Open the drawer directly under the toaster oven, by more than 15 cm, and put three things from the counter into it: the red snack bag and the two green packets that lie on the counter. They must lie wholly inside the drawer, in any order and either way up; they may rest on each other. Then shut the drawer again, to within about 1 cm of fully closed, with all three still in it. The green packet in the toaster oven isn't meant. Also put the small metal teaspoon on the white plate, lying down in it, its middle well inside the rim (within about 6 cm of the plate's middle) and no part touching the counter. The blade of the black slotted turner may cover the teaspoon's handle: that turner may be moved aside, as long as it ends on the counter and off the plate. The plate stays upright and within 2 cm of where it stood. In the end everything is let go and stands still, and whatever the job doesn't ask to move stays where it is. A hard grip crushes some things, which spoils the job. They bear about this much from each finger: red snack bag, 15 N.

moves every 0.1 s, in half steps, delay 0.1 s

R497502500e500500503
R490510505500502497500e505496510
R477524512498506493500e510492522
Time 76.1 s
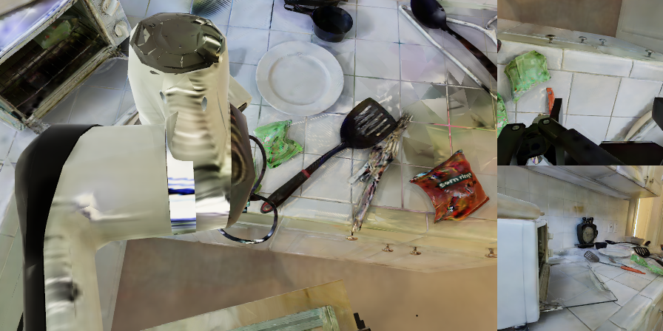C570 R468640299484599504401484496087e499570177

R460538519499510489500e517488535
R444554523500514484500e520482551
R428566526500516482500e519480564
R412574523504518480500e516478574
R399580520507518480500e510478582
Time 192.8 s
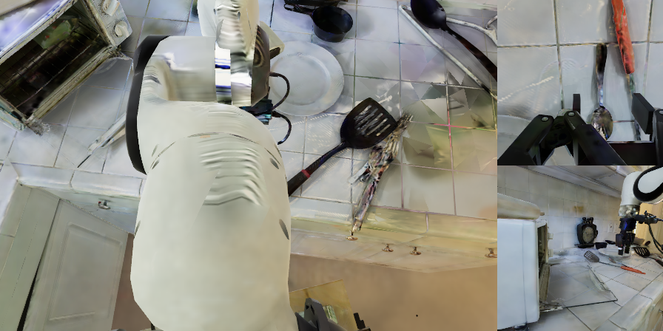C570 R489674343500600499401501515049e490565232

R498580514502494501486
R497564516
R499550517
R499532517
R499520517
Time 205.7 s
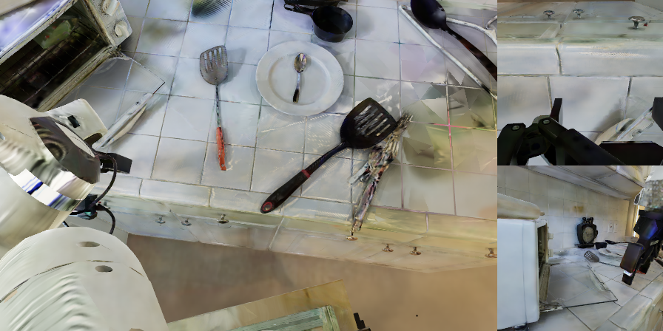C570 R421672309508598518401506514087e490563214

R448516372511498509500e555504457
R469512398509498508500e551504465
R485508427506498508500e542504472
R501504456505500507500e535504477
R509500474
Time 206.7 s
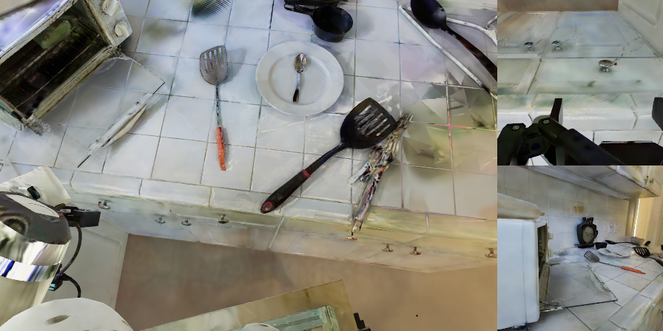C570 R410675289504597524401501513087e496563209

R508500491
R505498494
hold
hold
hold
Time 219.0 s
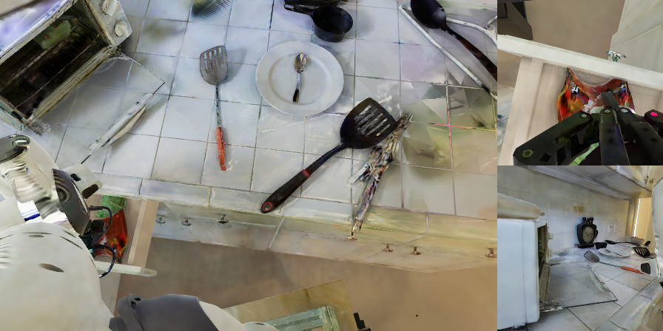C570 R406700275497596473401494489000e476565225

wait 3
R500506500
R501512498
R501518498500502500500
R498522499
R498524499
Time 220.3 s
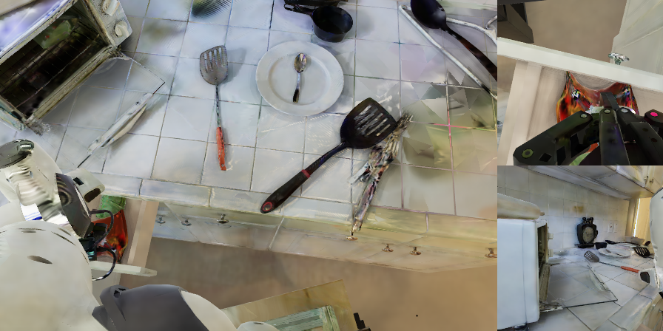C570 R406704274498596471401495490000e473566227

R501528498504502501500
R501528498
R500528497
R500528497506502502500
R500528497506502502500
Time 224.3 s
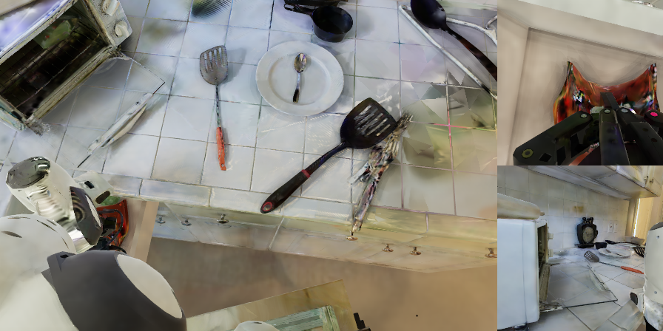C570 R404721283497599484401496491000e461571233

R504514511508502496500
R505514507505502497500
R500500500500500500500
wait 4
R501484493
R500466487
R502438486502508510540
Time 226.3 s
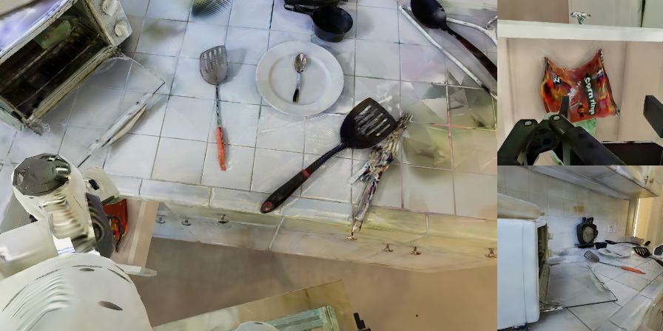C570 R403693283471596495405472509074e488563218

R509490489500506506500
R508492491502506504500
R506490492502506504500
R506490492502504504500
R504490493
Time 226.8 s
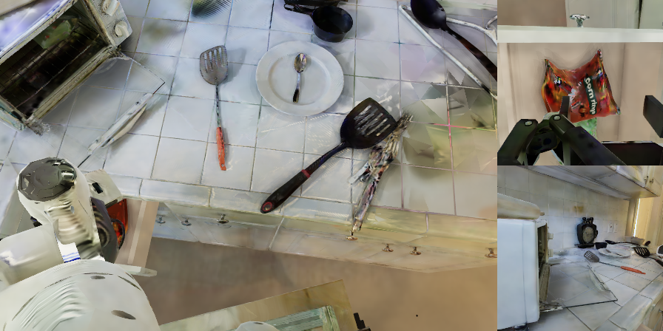C570 R404692283470595496405470511074e490563217

R502492494
R500496497
hold
hold
R499504502
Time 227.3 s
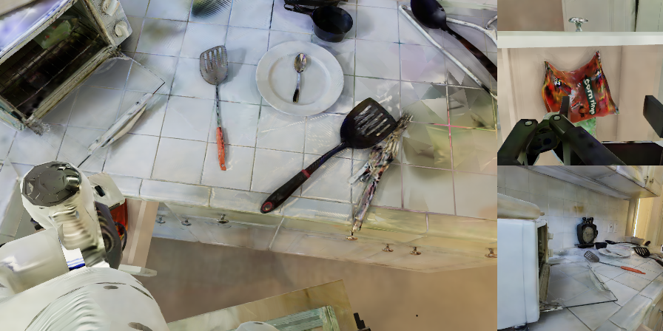C570 R404691282468595497406469512074e493563215

R499504502
R499504502
R497504503
R497504503
R499504504
R499504504
R499504504
R497502503
hold
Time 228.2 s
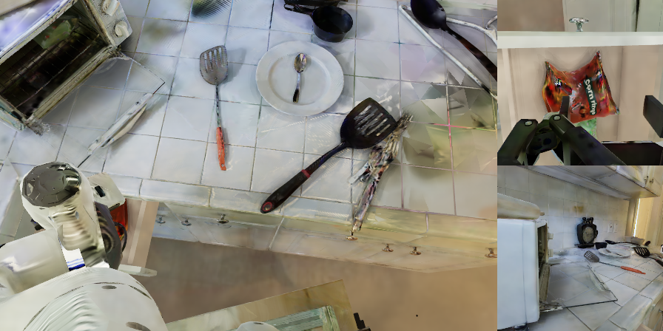C570 R404691282468595497406469512074e492563215

hold
R497498503
R497498503
hold
hold
hold
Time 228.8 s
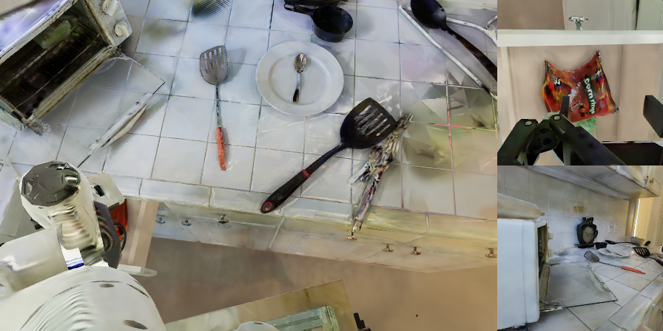C570 R404691282468595497406469512074e492563216

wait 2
R496498483497498510500
R491498471493496520500
R487498442490492521500
R488500419490492518500
R493498413494492513500
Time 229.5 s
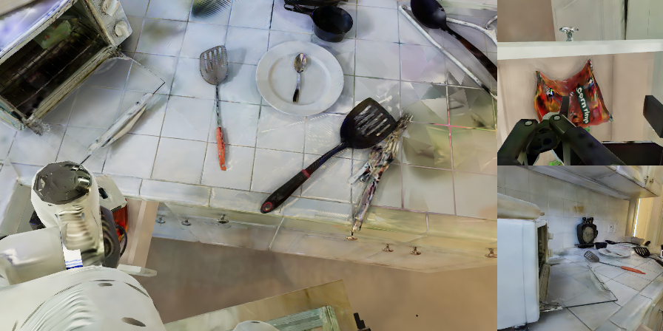C570 R402692279462592493408463514074e492563216

R496498402496494502500
R500500398496494489500
R503502395498498480500
R508530413504500474500
R516556435510502472500
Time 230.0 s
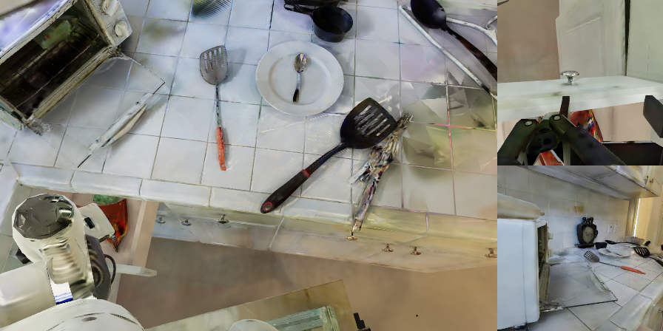C570 R398693262466593488406467512074e493563214

R524574460515504473500
R524592484518506476500
R521602497519506477500
R519606503519506477500
R514596512521504478500
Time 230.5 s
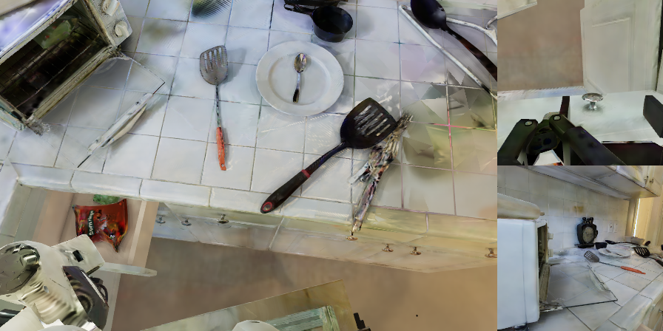C570 R400706255480598497403481512074e484563214

R510582519520504480500
R505554531519504484500
R500532540517504486500
R497518550520504486500
R498512558523504485500
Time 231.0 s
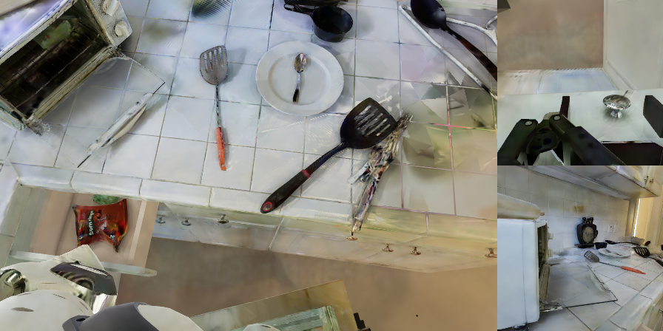C570 R402719259492599509401491512074e471566223

R502514572530504483500
R504518585537502484500
R506520602539502485500
R507520616537502487500
R507518616534500487500
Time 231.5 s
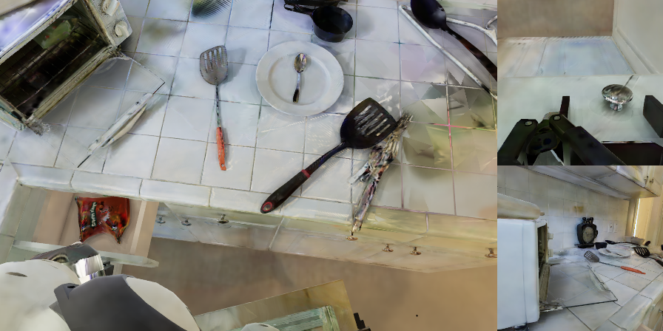C570 R402721270500596527401497513074e466568228

R507516619530500489500
R505514617526498491500
R506514610524498494500
R506510602519498496500
R508508593517498496500
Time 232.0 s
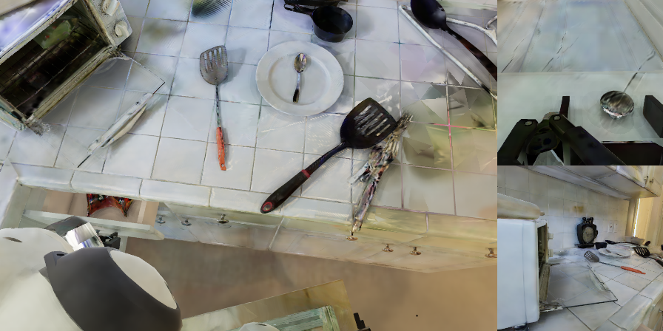C570 R404724288505591541401499514074e460572234

R507504582513498498500
R508502575510498498500
R507500569507498498500
R508500562
R507500553
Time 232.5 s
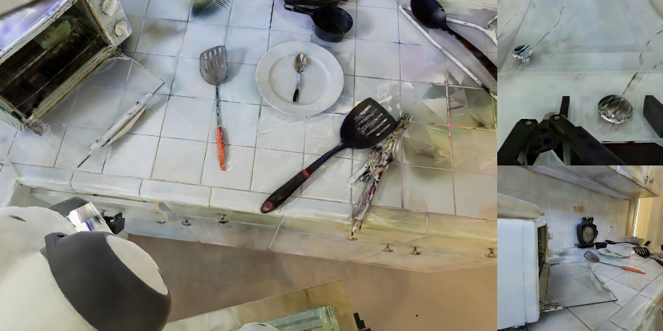C570 R405725300507589545401500515074e457575238

R505498546501494498500
R506498539501492498500
R504498535500492500500
R506498534500492500500
R506498534501494498500
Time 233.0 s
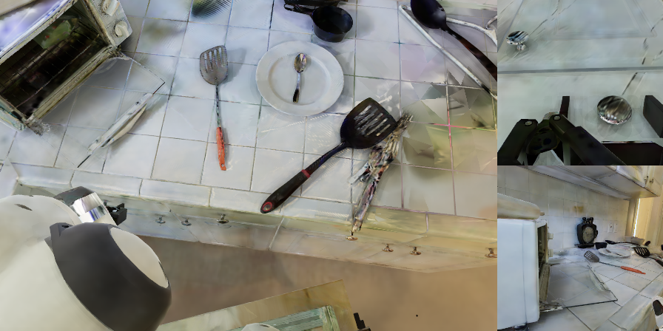C570 R405726306507589546401500515074e456576240

R507496535501494498500
R506496536501494498500
R507496538
R507494538
R507494538
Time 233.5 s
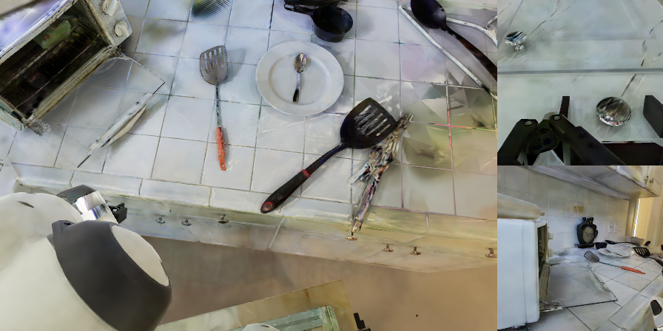C570 R405726306506589545401499514074e456576240

R507494538
R507494538
R509494539
R510494537
R510492537
R510492537
R508484509501498498500
R507474480496498499500
R507470467
R513438438487496500513
R524408413482494500513
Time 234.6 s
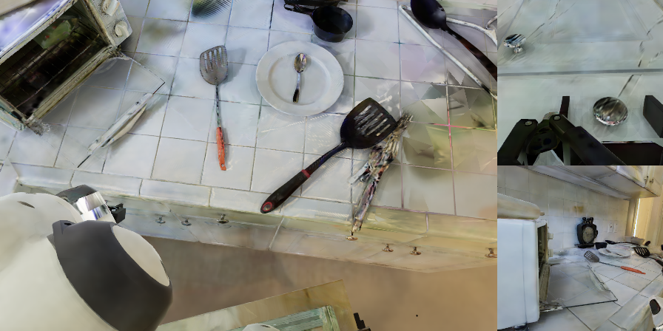C570 R404725305506590543401499515075e458575239

R540368419476494501511
R556338434476492501500
R556368456484492500500
R562364461483490501500
R565364458480492502500
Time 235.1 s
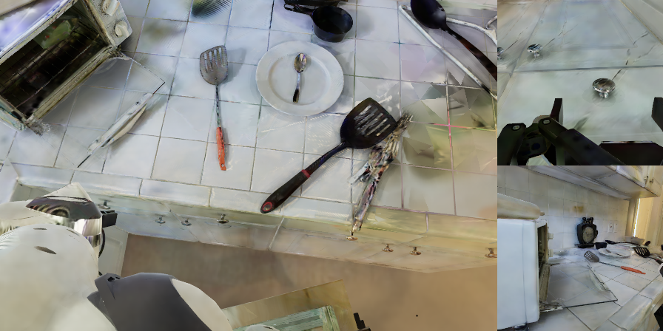C570 R406706297504595530401499516087e473566227

R564350455475492502500
R563336456473492504500
R557346457475492502500
R549360460476492503500
R531408466485492503500
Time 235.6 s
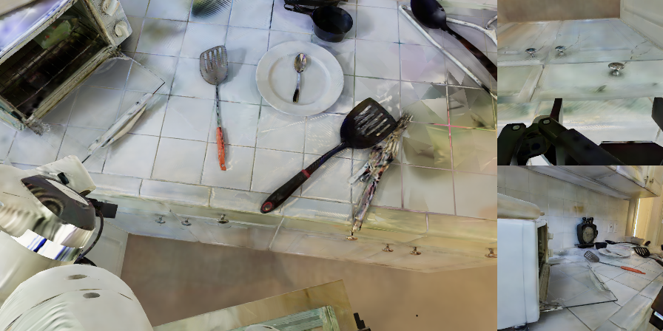C570 R415680293503599516401500516087e493563213

R519450474490492502500
R511484481494492500500
R507498482496492499500
R507502485496494499500
R507502485496494499500
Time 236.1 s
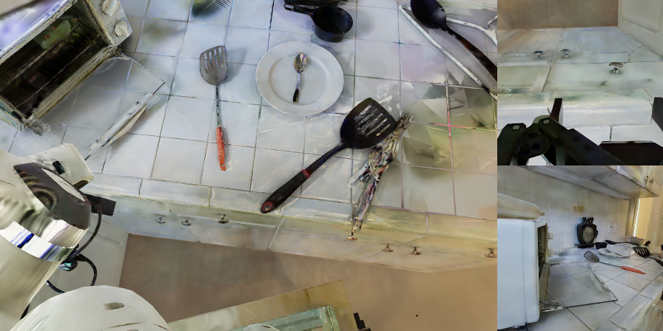C570 R417671291501599512401499515087e500563208

R508500488496496499500
R505498491
R504496495
R503496497
R501496498
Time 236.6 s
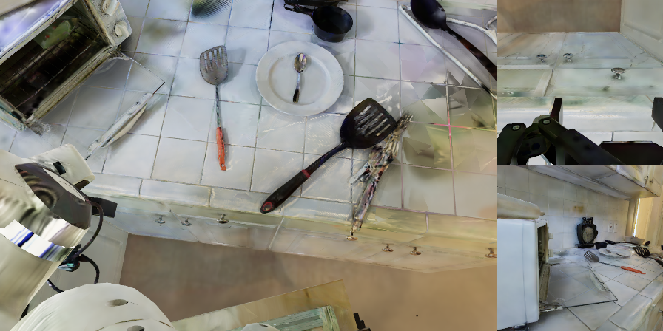C570 R418672290502599510401501513087e501563208

hold
hold
hold
hold
hold
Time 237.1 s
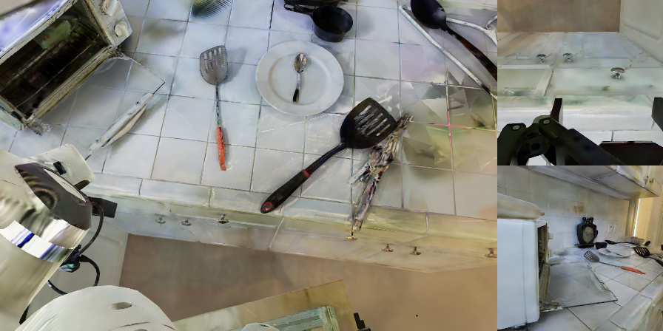C570 R418671289502599510401500513087e501563208

hold
hold
hold
hold
hold
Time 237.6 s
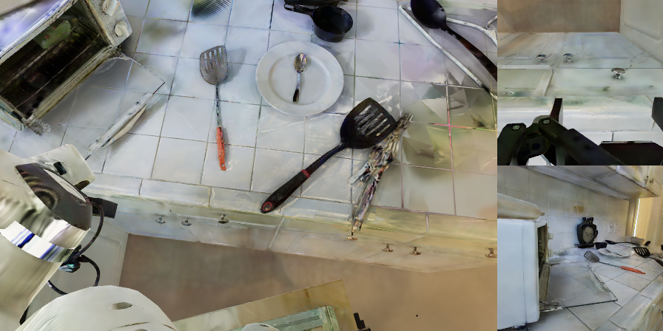C570 R418671289502599510401500513087e501563208

hold
hold
hold
hold
hold
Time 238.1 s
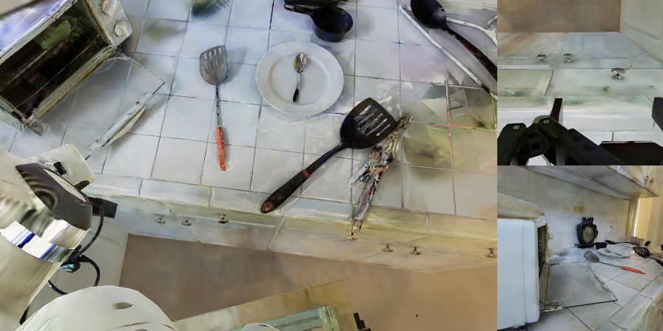C570 R418671289502599510401500513087e501563208

done
